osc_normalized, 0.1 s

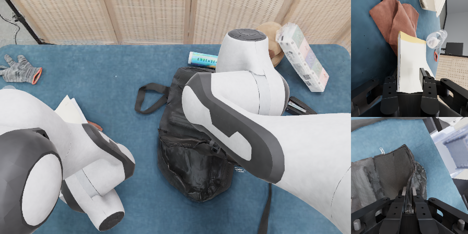R 348 -91 193, -39 3 -92, -81 48 35, 7. L 356 363 34, 65 60 -47, 35 31 88, 34. Camera 160 13 884, 36 2 -93, 5 -100 0

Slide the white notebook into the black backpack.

[0.000, 0.000, 0.000, 0.000, 0.000, 0.000, 0.99, 0.000, -0.003, 0.002, 0.000, 0.000, 0.000, 0.33]
